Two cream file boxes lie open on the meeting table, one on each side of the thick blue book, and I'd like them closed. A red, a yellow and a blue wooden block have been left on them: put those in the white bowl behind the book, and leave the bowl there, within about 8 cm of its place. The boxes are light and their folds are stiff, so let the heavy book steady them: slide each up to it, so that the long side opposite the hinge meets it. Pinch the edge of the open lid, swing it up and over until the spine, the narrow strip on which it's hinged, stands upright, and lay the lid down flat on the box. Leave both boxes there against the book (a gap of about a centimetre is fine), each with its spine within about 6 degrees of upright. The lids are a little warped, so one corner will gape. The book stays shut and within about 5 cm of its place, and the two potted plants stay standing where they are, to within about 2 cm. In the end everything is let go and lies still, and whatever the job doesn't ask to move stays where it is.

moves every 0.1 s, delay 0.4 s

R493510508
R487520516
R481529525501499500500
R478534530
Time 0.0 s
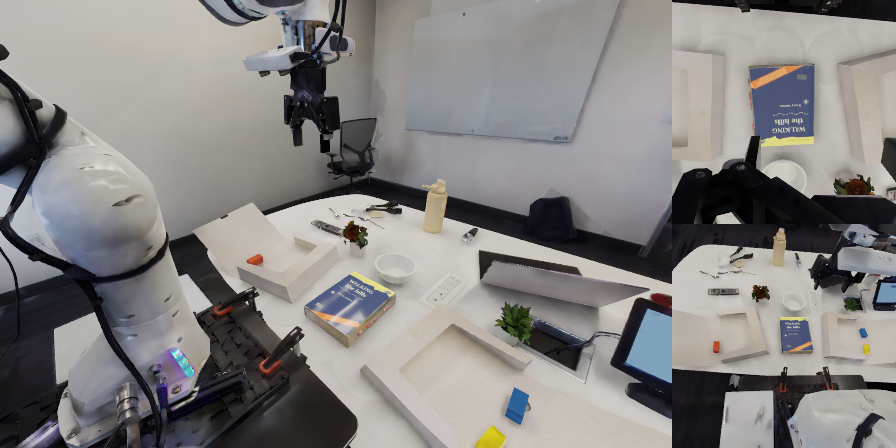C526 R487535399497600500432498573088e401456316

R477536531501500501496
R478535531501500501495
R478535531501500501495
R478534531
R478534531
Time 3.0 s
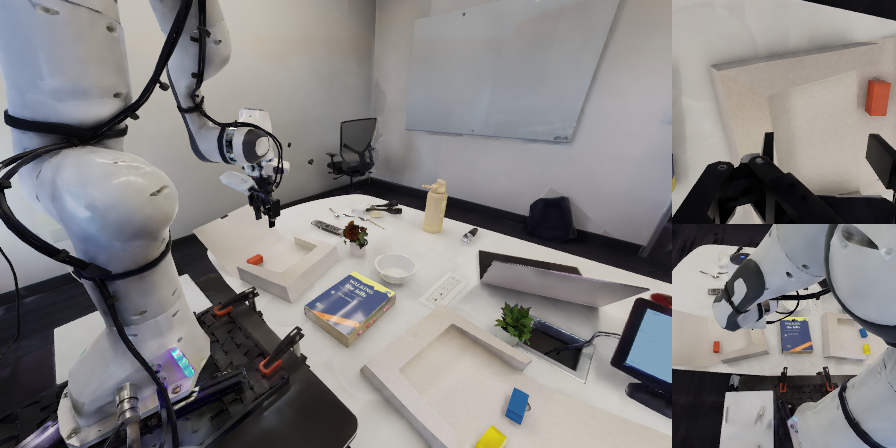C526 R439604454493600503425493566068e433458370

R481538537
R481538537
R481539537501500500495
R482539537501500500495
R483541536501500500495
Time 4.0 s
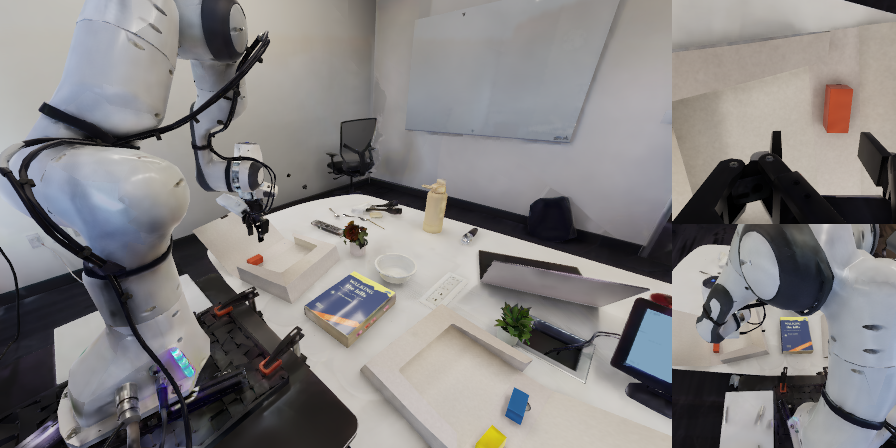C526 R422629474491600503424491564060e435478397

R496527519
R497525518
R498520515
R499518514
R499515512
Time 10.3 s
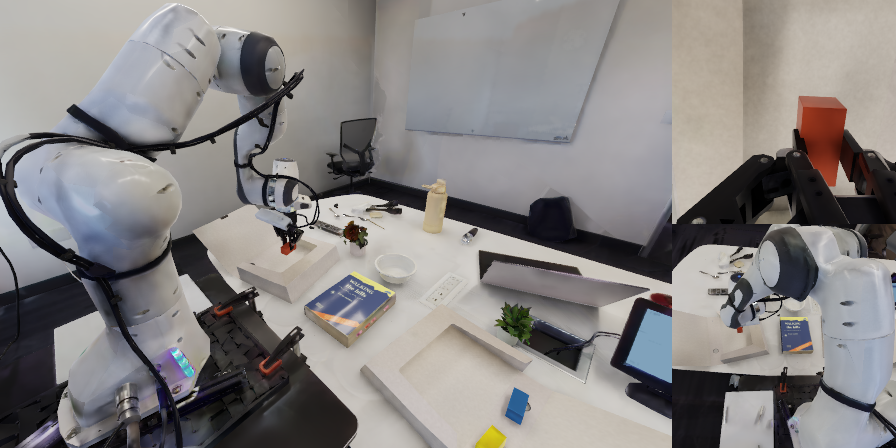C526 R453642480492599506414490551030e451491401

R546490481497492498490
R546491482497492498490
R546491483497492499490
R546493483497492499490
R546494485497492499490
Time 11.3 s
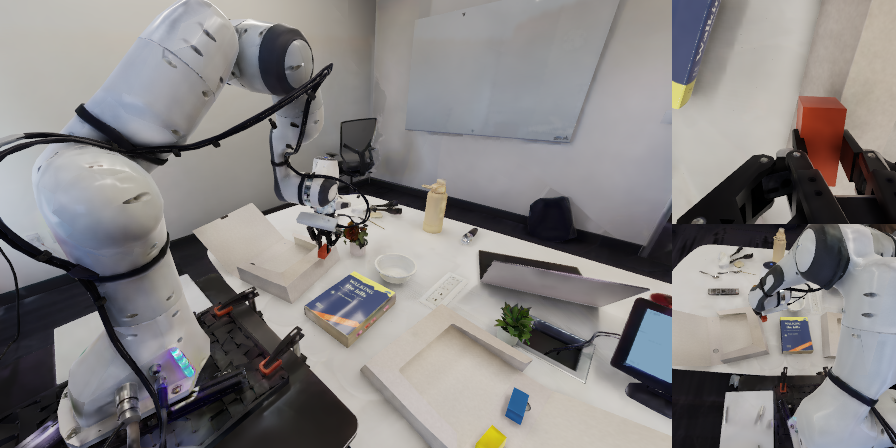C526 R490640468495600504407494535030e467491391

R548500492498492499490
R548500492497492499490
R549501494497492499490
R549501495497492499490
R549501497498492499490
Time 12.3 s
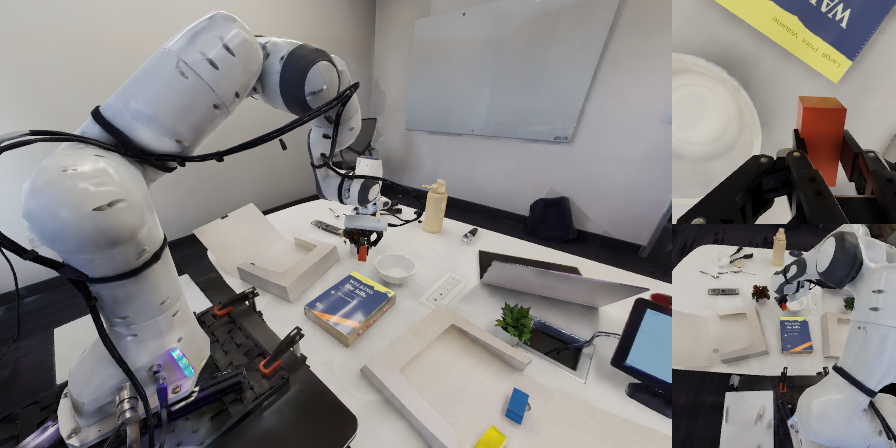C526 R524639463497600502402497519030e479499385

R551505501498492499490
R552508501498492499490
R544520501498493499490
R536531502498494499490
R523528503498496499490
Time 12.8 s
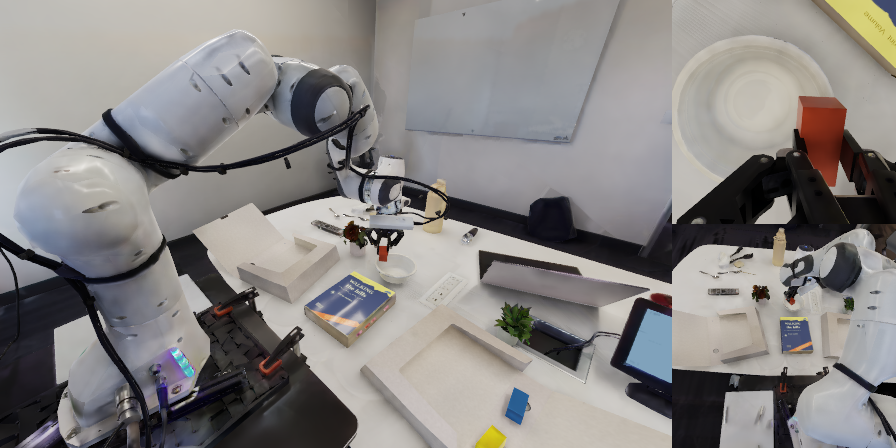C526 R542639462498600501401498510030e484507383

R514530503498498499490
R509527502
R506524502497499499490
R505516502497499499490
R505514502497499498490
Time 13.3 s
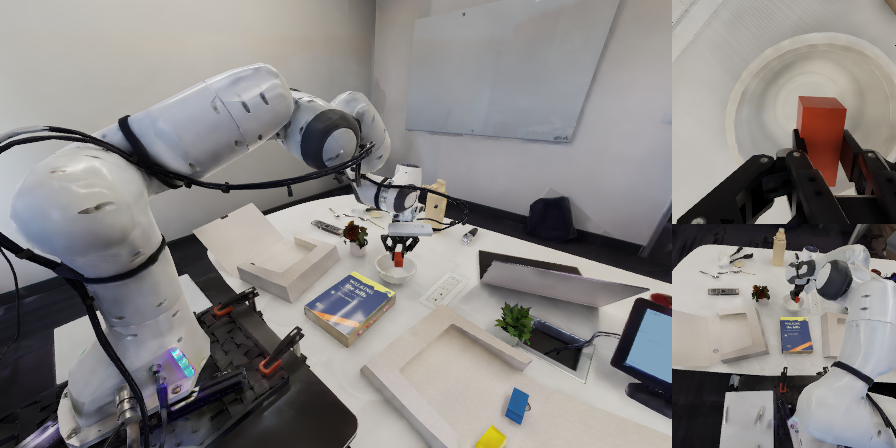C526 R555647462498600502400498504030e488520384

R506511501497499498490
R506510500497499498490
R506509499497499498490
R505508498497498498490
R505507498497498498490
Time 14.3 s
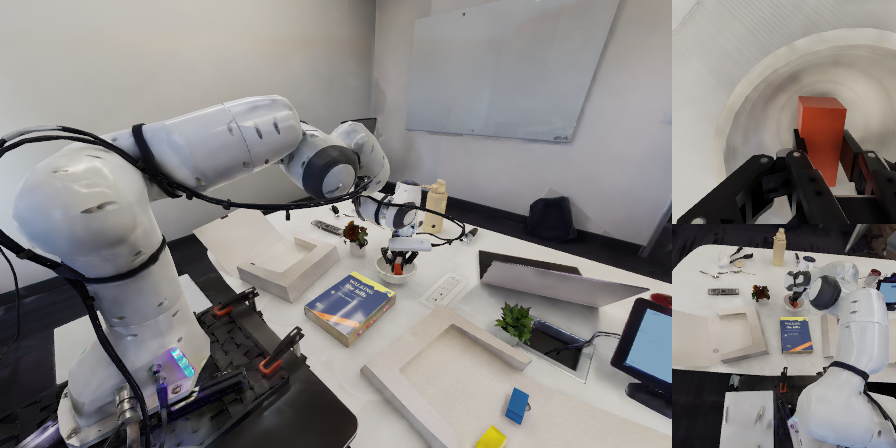C526 R555660462498600502400498504030e488534385

R504500498497499498490
R503500497496499498490
R503500497496498498490
R503500497497499499490
R503499498
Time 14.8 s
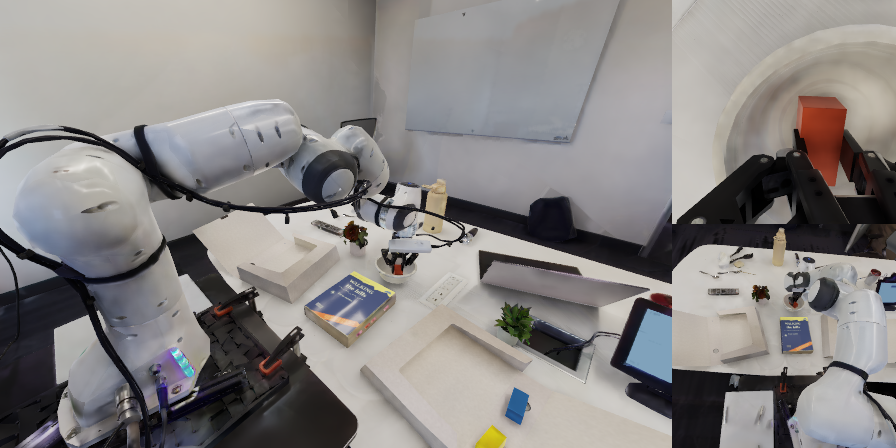C526 R556661463498600503400498504030e487536385

R502499499
R502499499
hold
hold
hold
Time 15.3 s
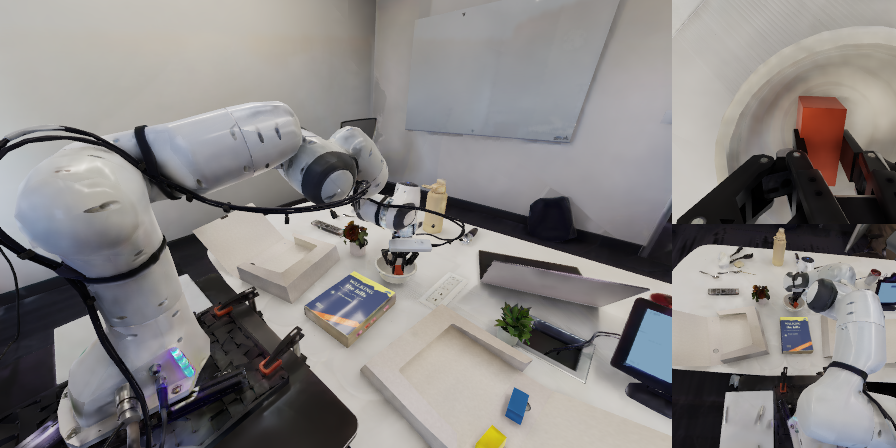C526 R556661462499600500400499502030e487536386

hold
R499499500500500500514
R499500500500500500513
R499500500500500500513
R499500500500500500507
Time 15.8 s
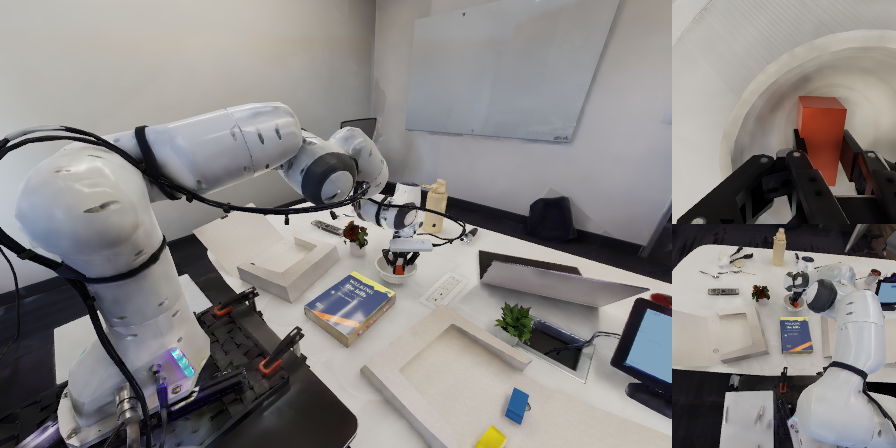C526 R557661462499600500400499502030e487537386

hold
hold
hold
hold
hold
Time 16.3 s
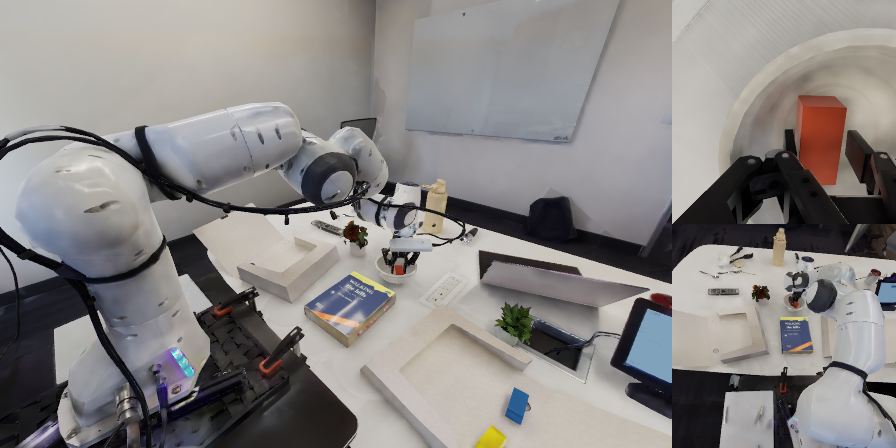C526 R557661462499600500400499502043e487536386

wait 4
R499485499
R498470499
R498455498
R497445496
R497443486499501501500
R495445477
R496458462499503502500
R497470452499504502500
R498482446500504502500
R499489445501504501500
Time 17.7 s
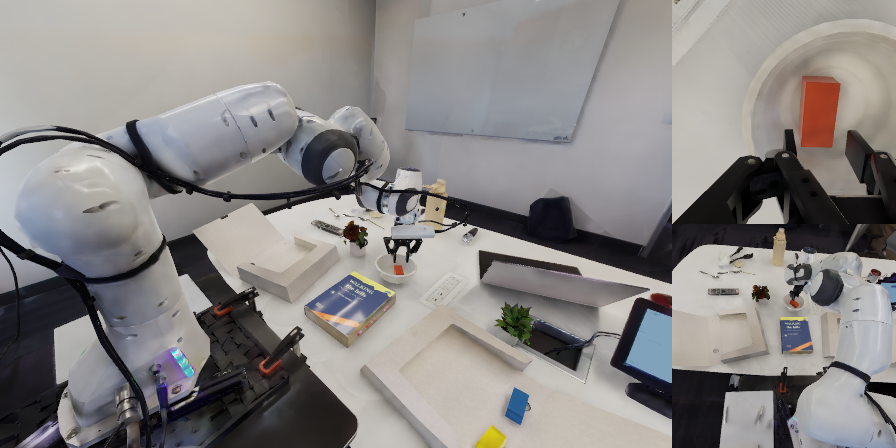C526 R559648463501600500400501503043e487526385

R500493445501504500500
R501493446501504500500
R502492448501503500500
R503491449501503500500
R503490450501503499500
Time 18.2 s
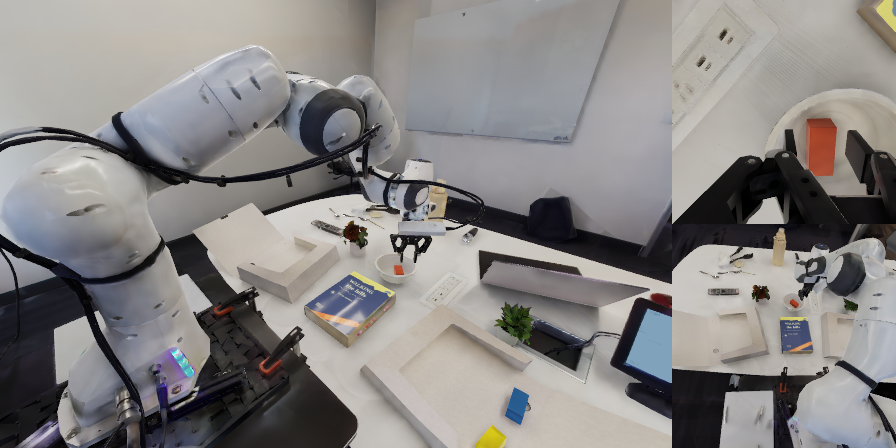C526 R561640448500600498400500508043e490512377

R504491450501502499500
R504491451502502499500
R504491451502502499500
R504491451502502499500
R504491451502502499500
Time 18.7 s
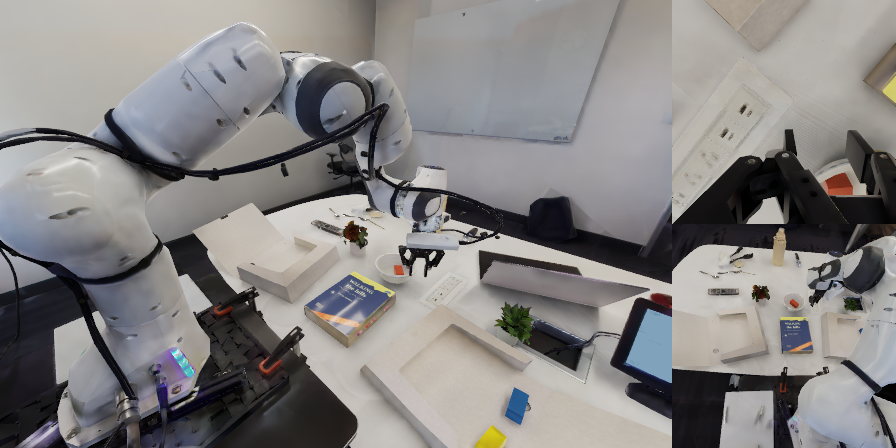C526 R565640429500600497401501515043e492505369

R504491452502502499500
R505491452502502499500
R505491453502502499500
R506492453502503499500
R507492454502503499500
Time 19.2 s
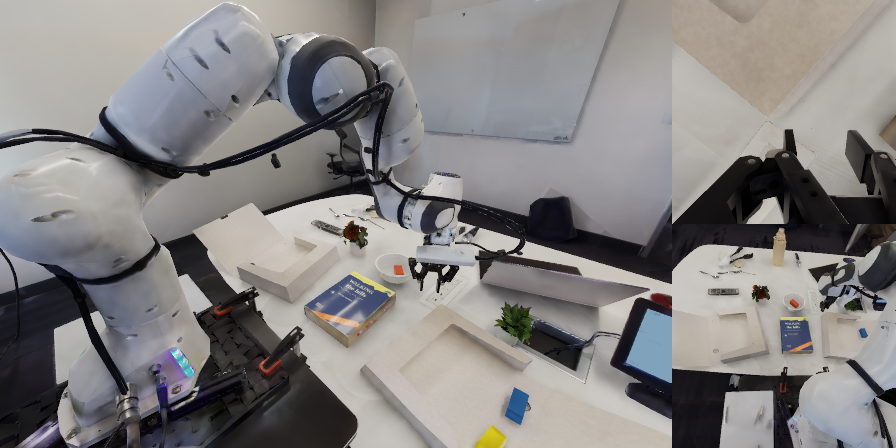C526 R568640410501600496402502521043e493500361

R508492455502504499500
R509492455502505499500
R510492456503506499500
R512492457503507499500
R513493457503507498500
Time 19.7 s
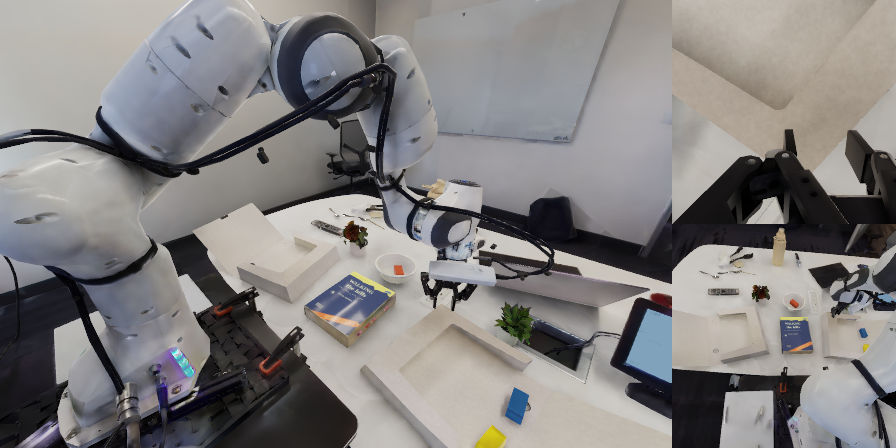C526 R572640391501600495404503527043e494497354

R516493458502509498505
R518494459502510498505
R522494461502512498508
R526494463502514497500
R530498464501516497506
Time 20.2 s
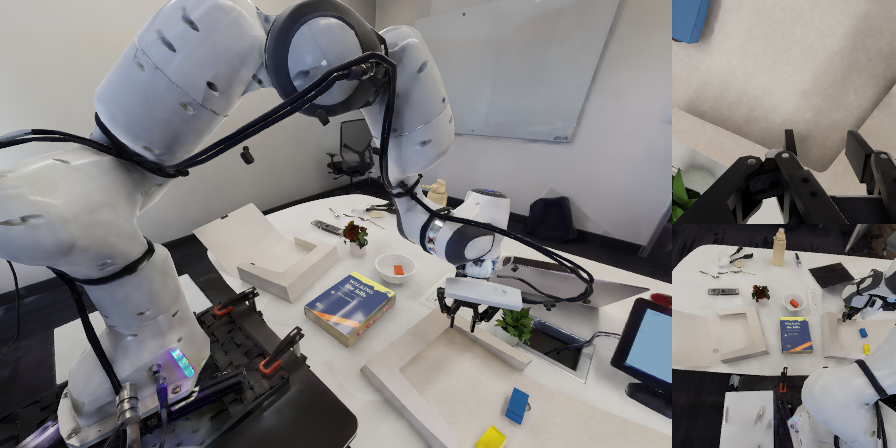C526 R577639373502600494407504537043e495496347

R532502465501518497500
R531513468501517498505
R530521470501516499500
R523521480502511499500
R519525485502508500500
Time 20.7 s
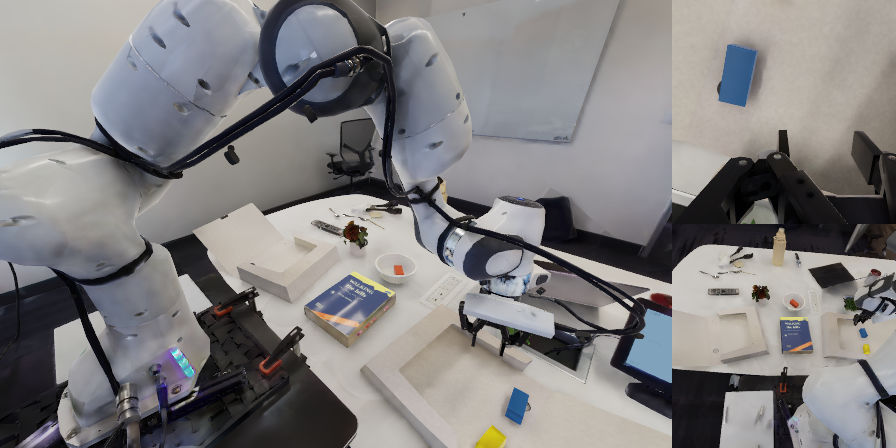C526 R585637357504600493414507551053e495497342

R516525490502506500500
R515525491502505500500
R513520494502504500500
R512518495502503500500
R511515496502502500500
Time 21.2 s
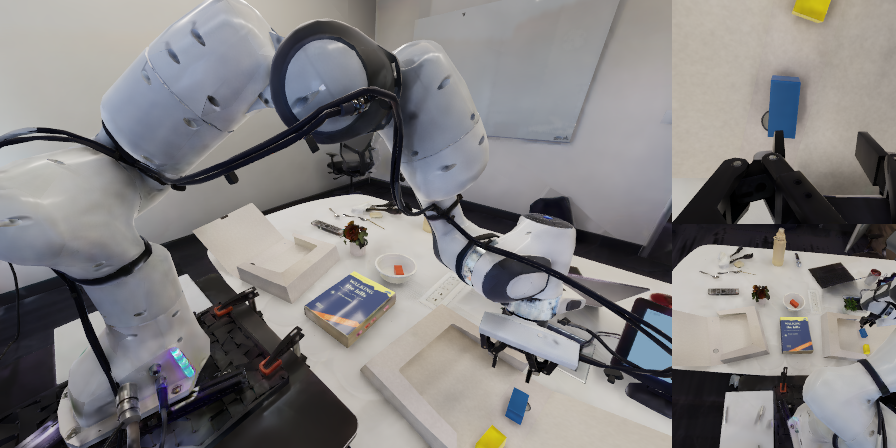C526 R592643346504600492424509564057e499504340

R509514497
R508513497
R507512498
R507512498
R507512498
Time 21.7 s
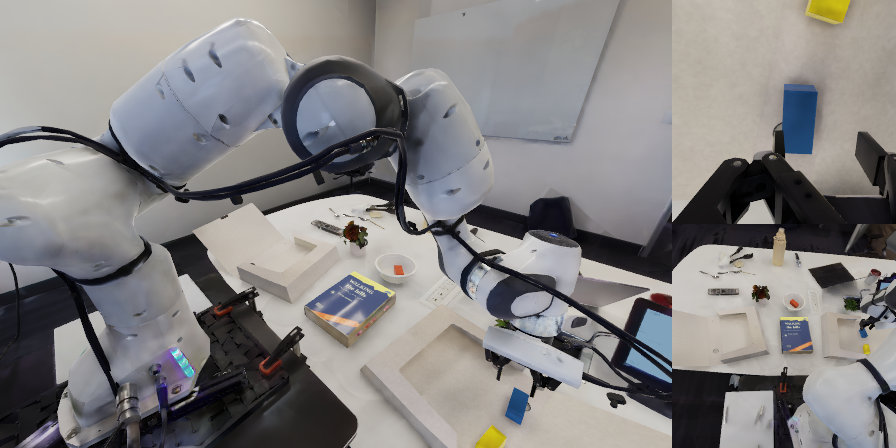C526 R594649344504600491425509566057e500510339

R507510498
R507508498
R506505499
R506503500
R505503500
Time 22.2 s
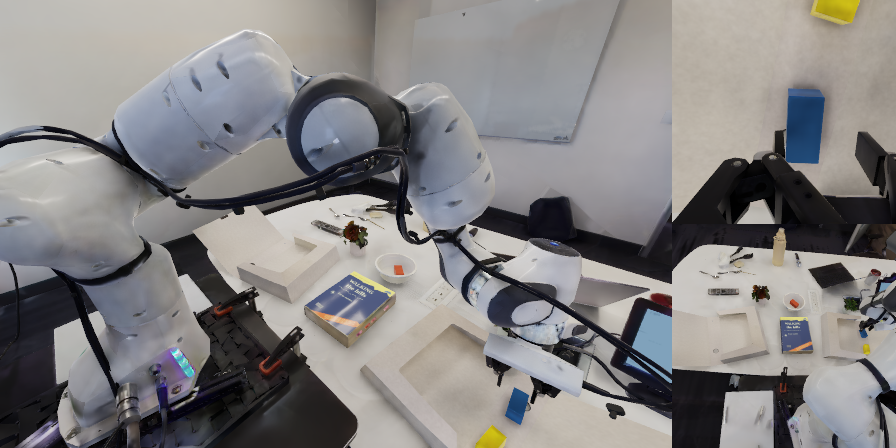C526 R594653343504600491425509566057e501513339

R505502500
R504503500
R502502500
hold
hold
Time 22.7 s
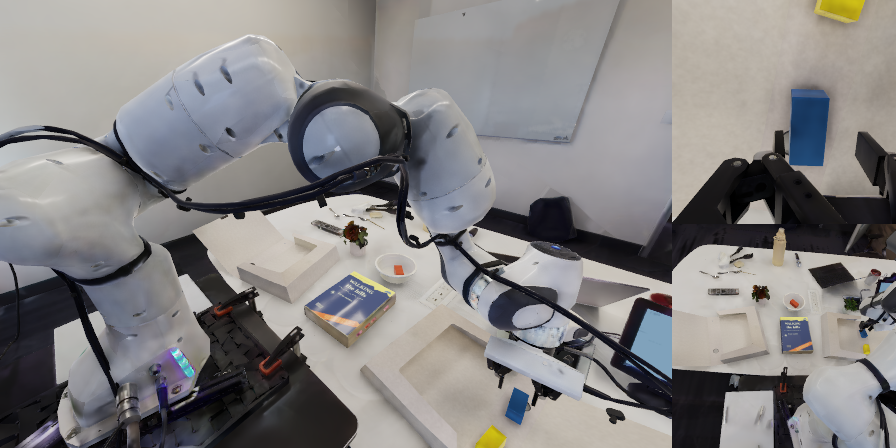C526 R595654342504600492426509567057e502515339

hold
hold
hold
hold
R500507500500501500500
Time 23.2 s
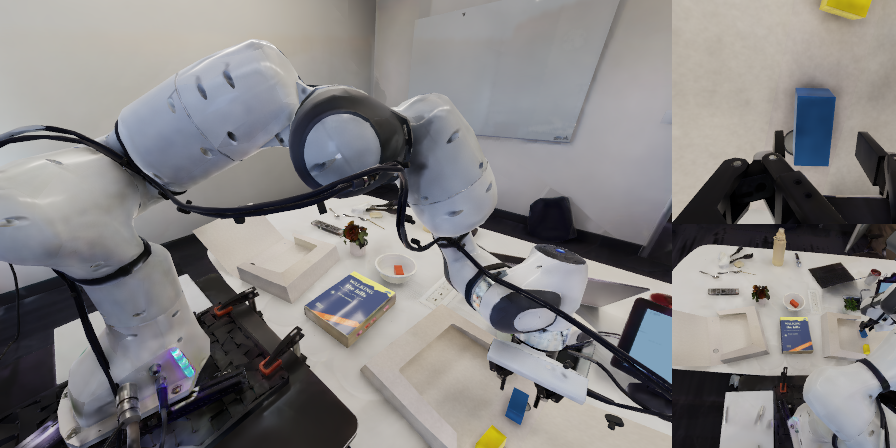C526 R596654342504600493426508567057e502517338

R500515498
R501519497
R502521497
R504518497500502499500
R505514498
R505508498
R505504499
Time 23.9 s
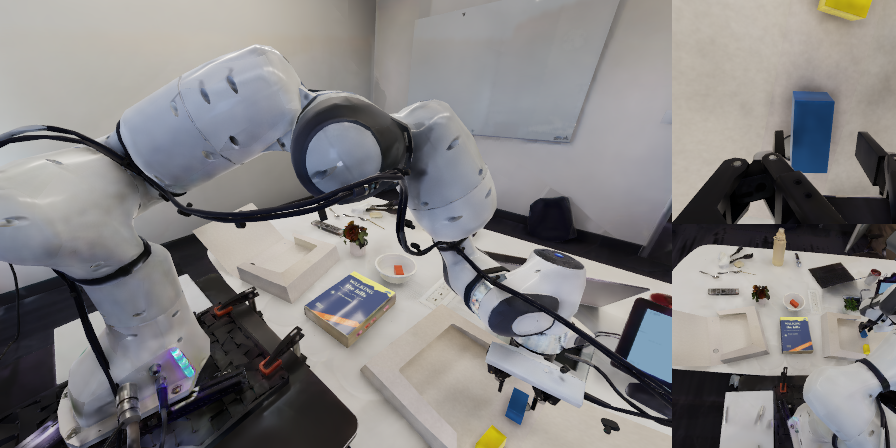C526 R595657342503600493426507567057e502518338

R504502499
R504501499
R503501499
R503501499
R502501499
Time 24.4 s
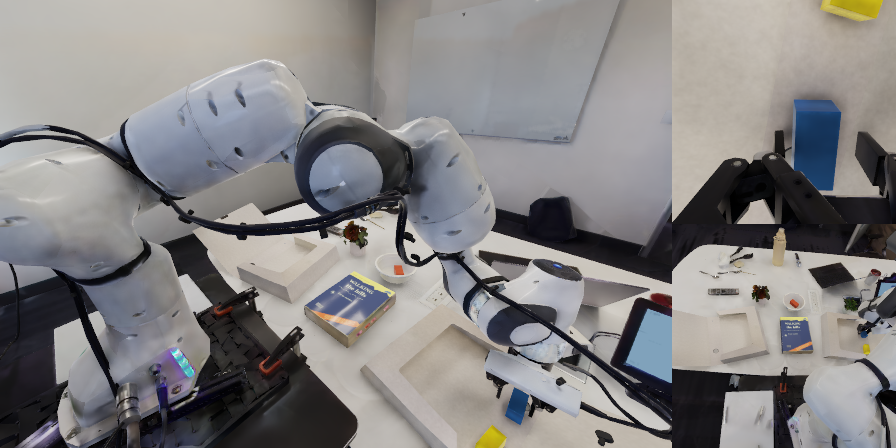C526 R596661342503600493426507567057e503522338

R502501499
R502501499500501499460
R502501499500501499460
R501501499500501499460
R501500500500500499460
R500500500499500499464
R500500500499500500470
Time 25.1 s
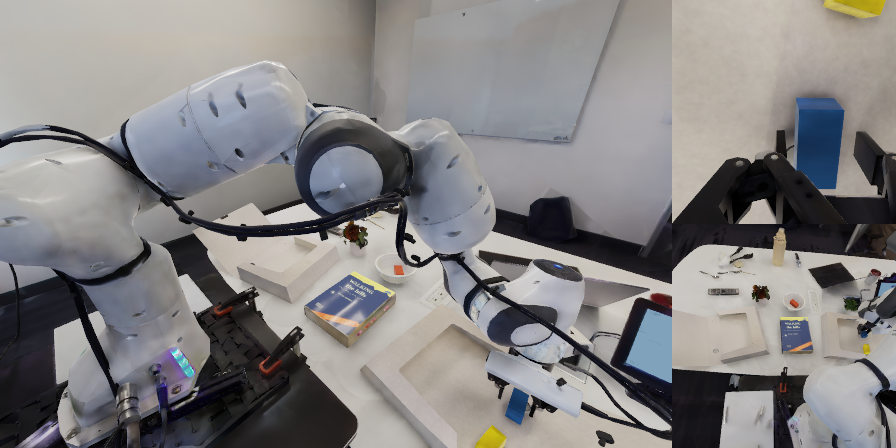C526 R596662342504600493427507568050e503523338

R499500500499500500470
R499500500499500500470
hold
hold
hold
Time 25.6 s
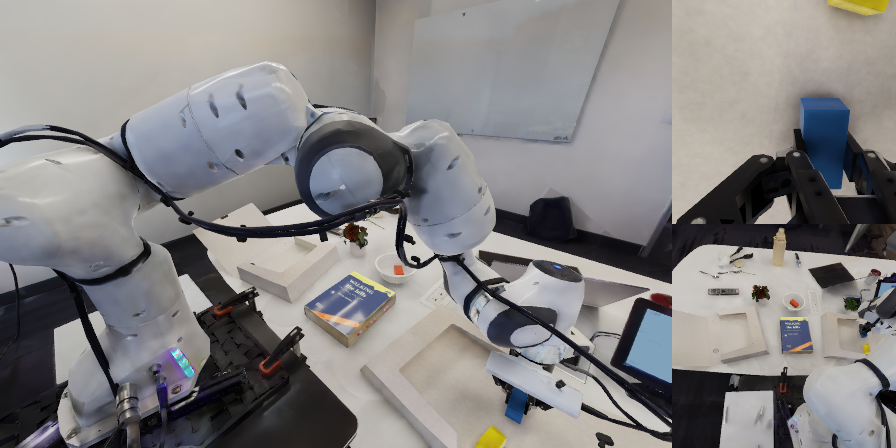C526 R597662341505600493427508568030e503523338

hold
hold
hold
hold
hold
R497485503
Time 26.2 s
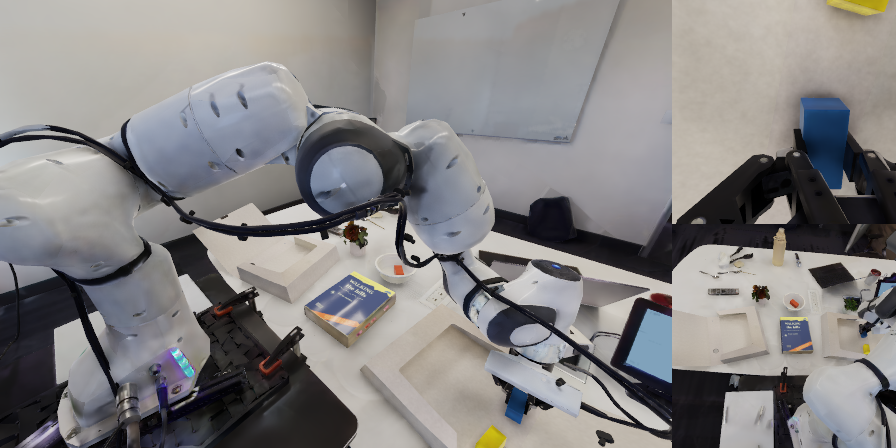C526 R597662342505600493427508568030e503522339

R496471505
R492458510500498501490
R488447512500497501490
R481444518501494502490
R474446522501491503490
R466455528501486504490
R461463532501482504490
R459474535501479505490
R459481537501477504490
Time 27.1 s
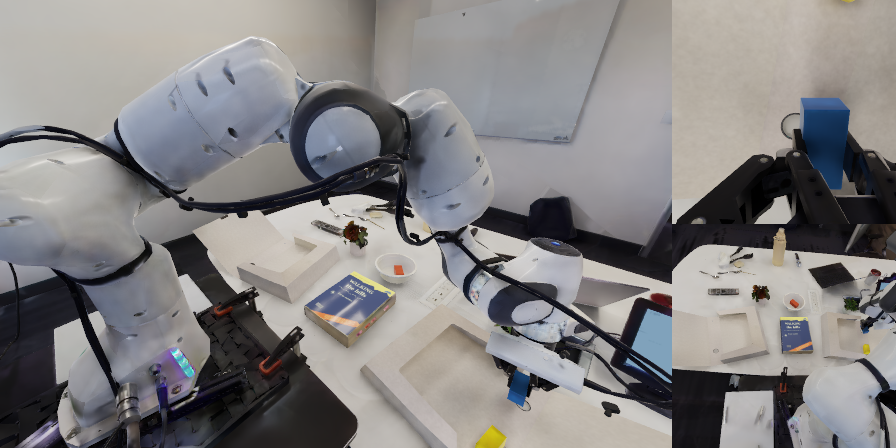C526 R597651346507600493426510566030e501514340

R462486538501478503490
R464488539502479503490
R467489540501481502490
R470488541501483502490
R473488541501485501490
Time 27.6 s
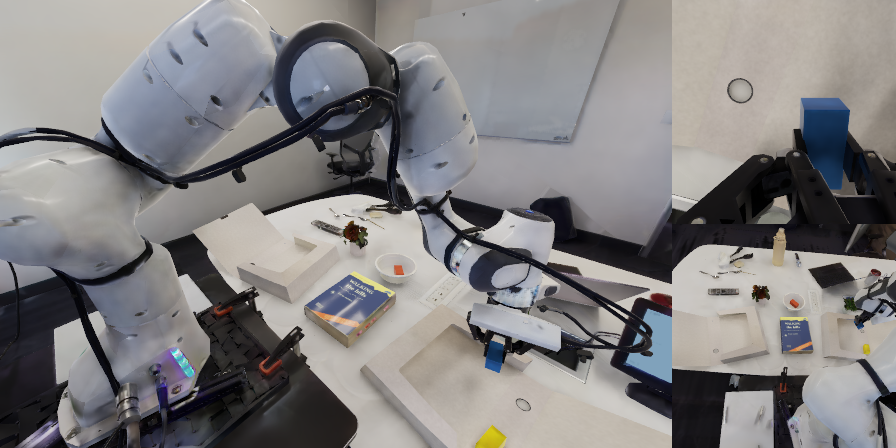C526 R587643359504600495414506551030e498502343

R475487542501487501490
R477487542501488501490
R478488542501489501490
R480488542500490501490
R481489542500491500490
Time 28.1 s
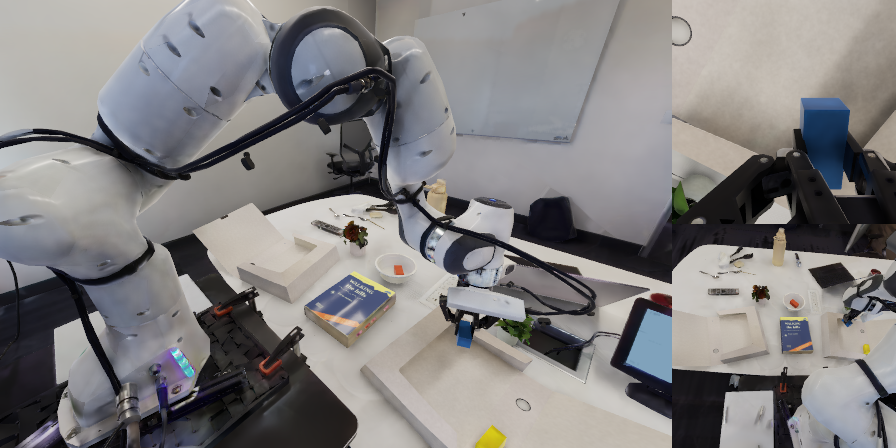C526 R577643375502600497406503534030e495498348

R481489543500493500490
R482489543500494501490
R482489544500495501490
R483489543500495501490
R485490543499495501490
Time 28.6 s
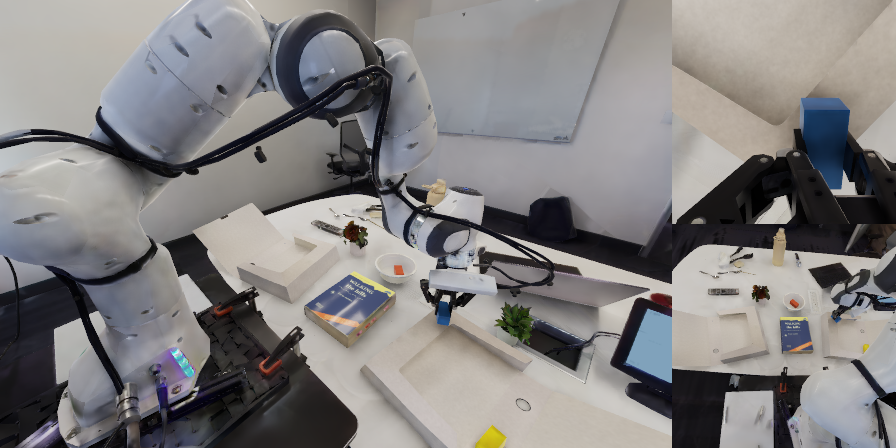C526 R570642392501600498403502524030e494497354

R486490543499495501490
R487491544499496501490
R487492544499496501490
R488494545499496501490
R488496545499496502490
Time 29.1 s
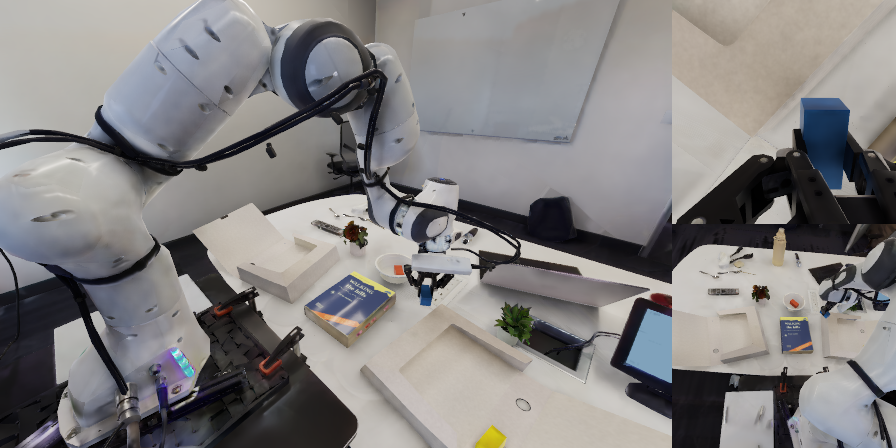C526 R563642409501600500402501518030e491497362

R489498546499496502490
R490499546499496502490
R490499546499496502490
R490499546498495502490
R490499547498495501490
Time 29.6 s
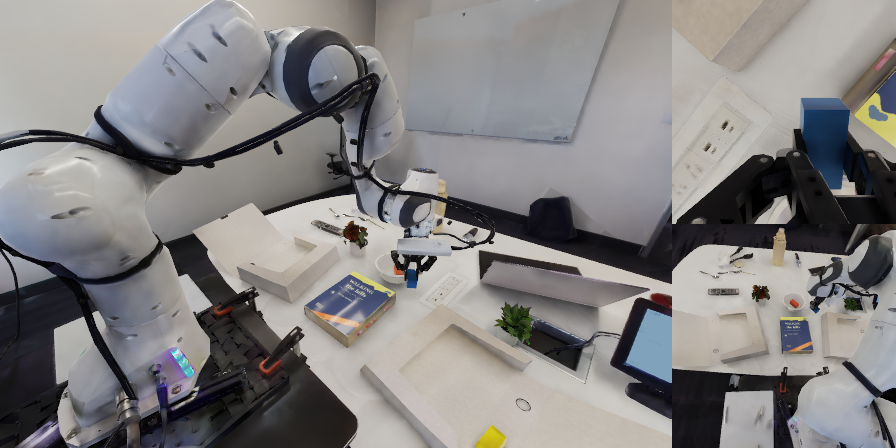C526 R557640426502600500401502513030e489498369

R491498548499496501490
R491499548499496501490
R491500547499496502490
R493511542499496502490
R495520538499497501490
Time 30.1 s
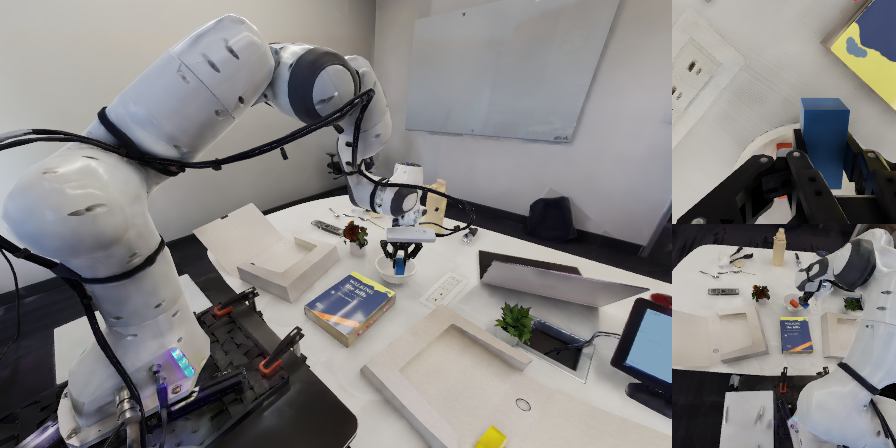C526 R551640444501600500400501508030e486502377

R499519525
R502524515
R506524507
R508523504
R508517503
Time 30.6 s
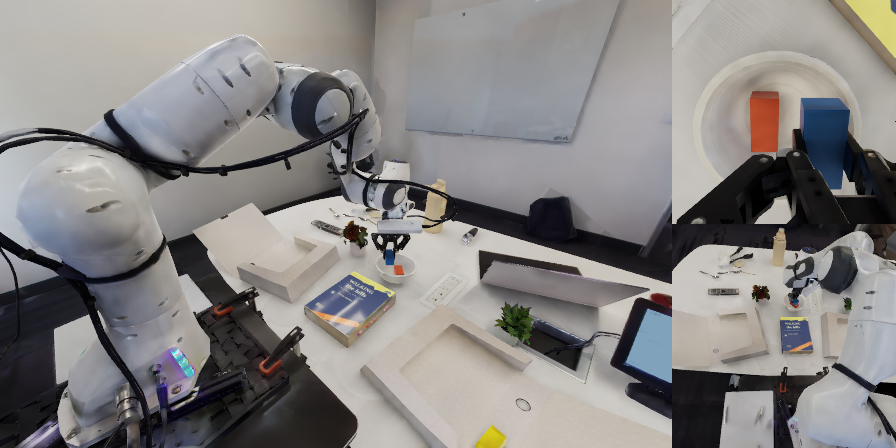C526 R545643459500600501400500504030e484508384

R508514503
R507511504
R507509504
R507509504
R507507503
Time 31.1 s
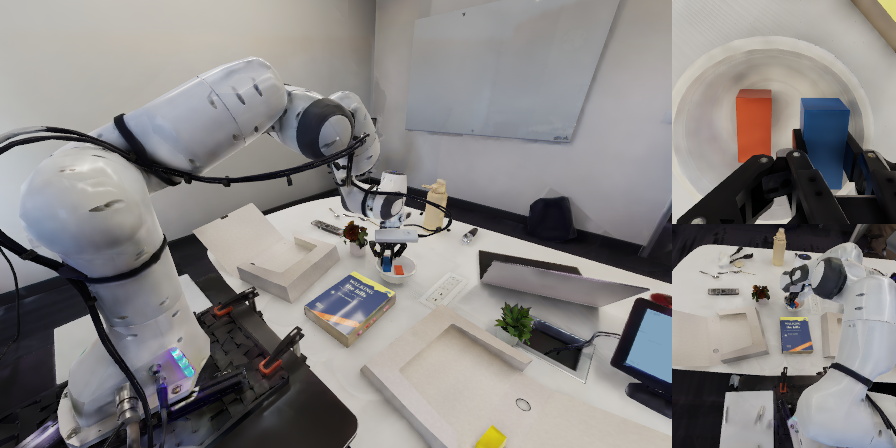C526 R544652461499600500400499504030e485517386

R507507503
R507507503
R507506503
R507504503
R507502503
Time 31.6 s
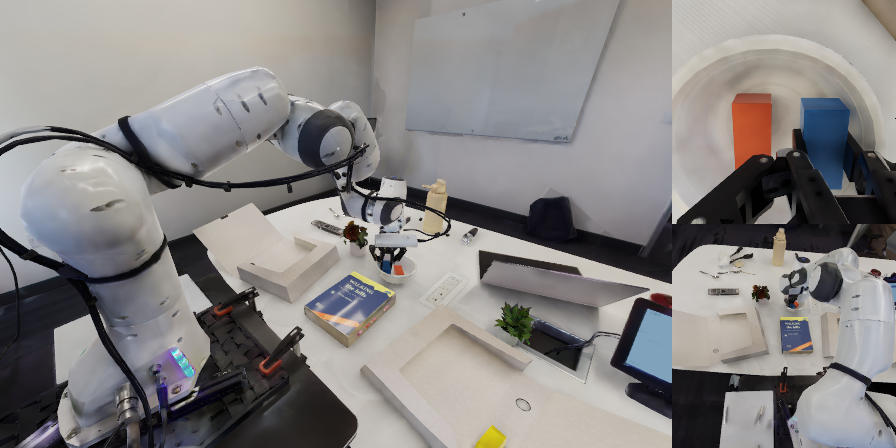C526 R544656462499600500400499504030e485521387

R507500503
R507498503
R506498502
R506497502
R505498502
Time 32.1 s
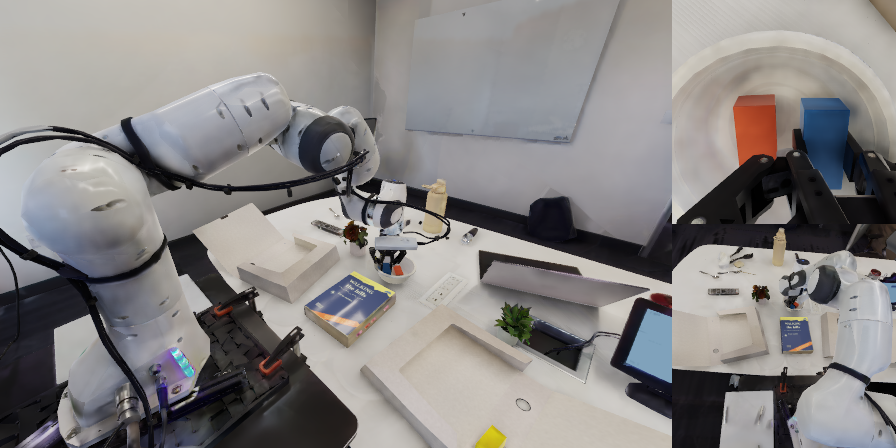C526 R545659462499600500400499504030e485523388

R503499501
hold
hold
hold
hold
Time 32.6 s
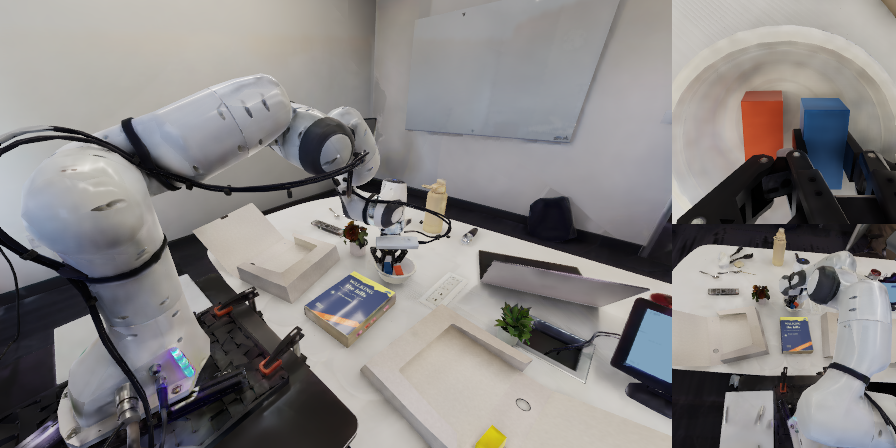C526 R546658462500600500400500504030e485524388

hold
hold
hold
R500499499500499501514
R500499500500500501511
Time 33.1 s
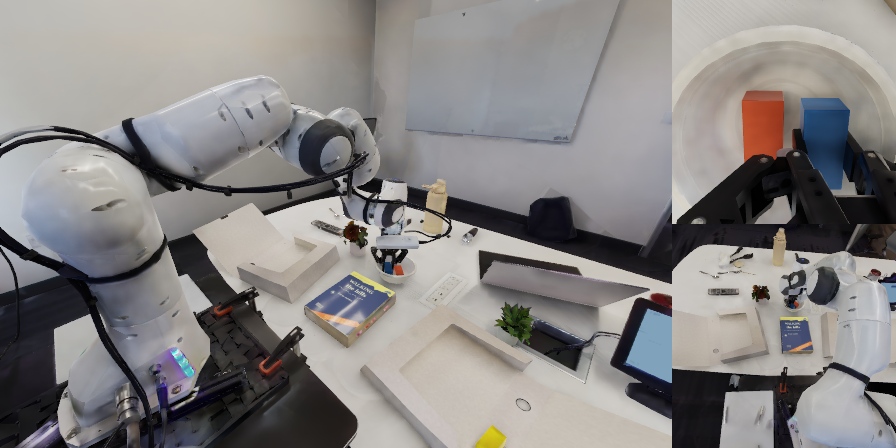C526 R546658462500600499400500504030e485525388

R500499500500500501511
R499500500501500500505
hold
hold
hold
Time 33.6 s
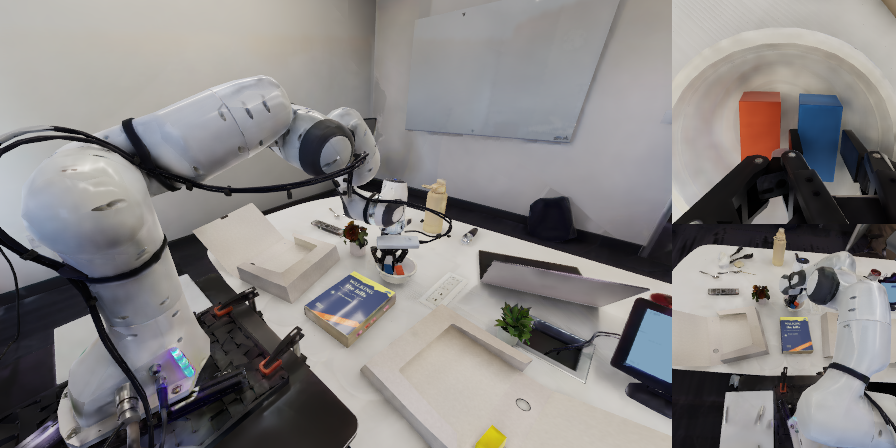C526 R546658462500600499400500503038e485525388

hold
hold
hold
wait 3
R498486499
R497471499
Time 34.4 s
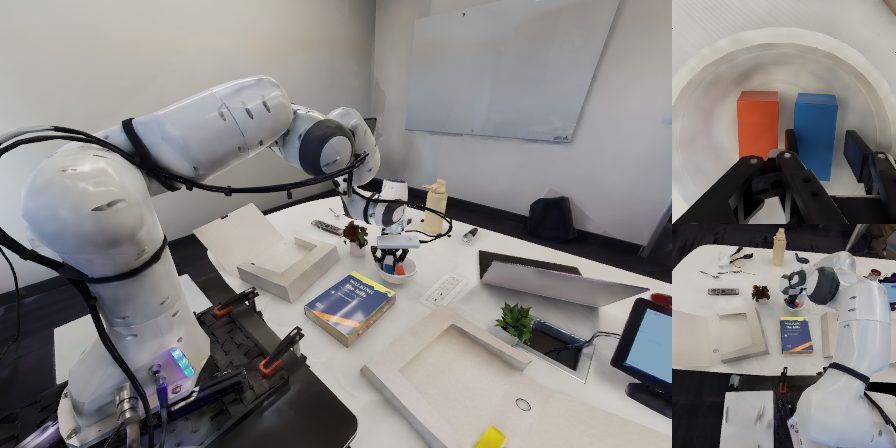C526 R547658462500600499400500503040e485524388

R497457497
R497445495
R498444484499503501500
R497447472498505501500
R497460458498507502500
R498472450498510502500
